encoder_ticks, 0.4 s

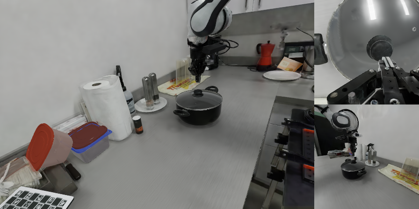R joints -5 19 -4 -117 1 137 1, 589 -98 210, 0 0 -100, 19 98 0, 0. Camera 255 597 481, 60 -66 -45, -77 -62 -13
1987,2266,1998,718,2054,3607,2065,0

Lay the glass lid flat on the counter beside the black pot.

1987,2266,1998,718,2054,3607,2065,40
